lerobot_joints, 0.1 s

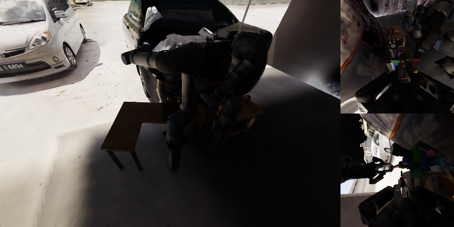R joints -5 -89 -146 21 46 100, 355 149 844, 75 53 -41, -17 -43 -88, 13. L joints -63 -95 -95 -116 62 -212, 442 183 869, -26 -66 -71, -92 38 -1, 23. Camera -509 482 1448, 66 -24 -71, -35 -94 0
{"right_j1.pos": -5.2, "right_j2.pos": -88.7, "right_j3.pos": -146.3, "right_j4.pos": 20.9, "right_j5.pos": 45.5, "right_j6.pos": 99.6, "right_grip.pos": 15, "left_j1.pos": -63.5, "left_j2.pos": -95.4, "left_j3.pos": -95.5, "left_j4.pos": -116.0, "left_j5.pos": 61.7, "left_j6.pos": -212.2, "left_grip.pos": 27}

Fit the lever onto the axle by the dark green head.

{"right_j1.pos": -5.2, "right_j2.pos": -88.7, "right_j3.pos": -146.3, "right_j4.pos": 20.9, "right_j5.pos": 45.5, "right_j6.pos": 99.6, "right_grip.pos": 0, "left_j1.pos": -63.5, "left_j2.pos": -95.4, "left_j3.pos": -95.5, "left_j4.pos": -116.3, "left_j5.pos": 61.7, "left_j6.pos": -211.8, "left_grip.pos": 0}
